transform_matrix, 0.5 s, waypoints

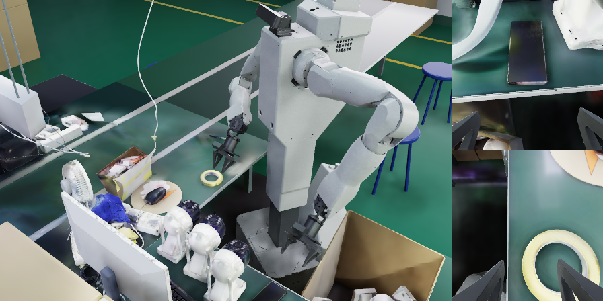R 362 12 83, 58 34 -74, 51 -86 0, 48. L 292 609 92, 71 37 -60, 46 -89 0, 89. Camera 888 1561 1298, -28 -78 -56, -94 34 0
right matrix: 0.640 0.507 0.577 0.362 0.377 -0.862 0.340 0.012 0.670 0.000 -0.743 0.083; gripper: 0.048
left matrix: 0.536 0.461 0.707 0.292 0.276 -0.887 0.370 0.609 0.798 -0.003 -0.603 0.092; gripper: 0.089

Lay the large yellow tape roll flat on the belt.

right matrix: 0.643 0.499 0.581 0.347 0.371 -0.866 0.334 0.010 0.670 0.000 -0.742 0.082; gripper: 0.050
left matrix: 0.536 0.461 0.707 0.292 0.276 -0.887 0.370 0.609 0.798 -0.003 -0.603 0.093; gripper: 0.090
